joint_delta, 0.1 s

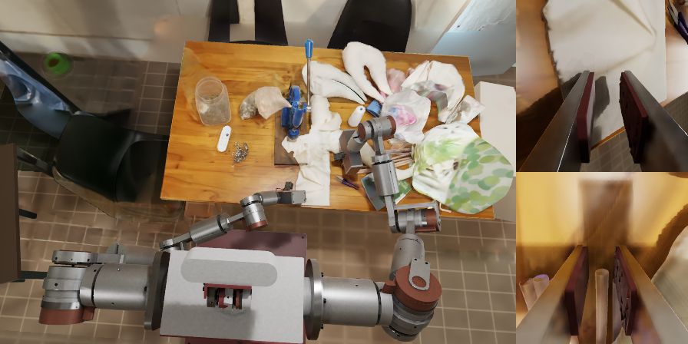R joints 143 -68 -119 -70 39 112 -82, 522 -370 15, 0 0 -100, 99 17 0, 16. L joints -93 -113 159 -86 8 63 -67, 370 -194 25, 30 -64 -71, -13 -76 64, 15. Camera 28 -49 1312, 31 2 -95, 6 -100 0

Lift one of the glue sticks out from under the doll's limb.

R498504503500502498497500 L500500500500500499500501
